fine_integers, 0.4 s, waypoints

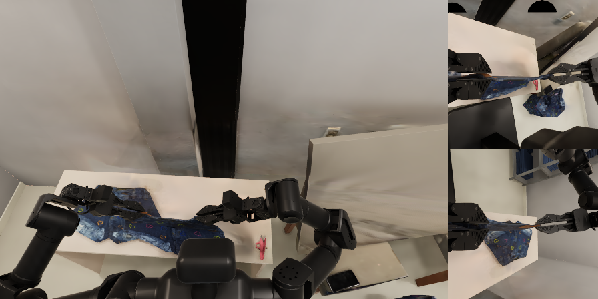R 274 29 334, 6 83 -55, 100 -8 -2, 9. L 290 255 338, 5 -70 -72, -98 9 -15, 10. Camera -81 -46 1304, 56 -1 -83, -1 -100 1
27407,2913,33434,-17041,-15592,-8938,946,29039,25497,33758,16645,-19363,8326,957

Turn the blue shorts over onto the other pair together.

37698,2241,22521,-17745,-14652,-6070,0,39820,24625,22948,18523,-19454,1899,0
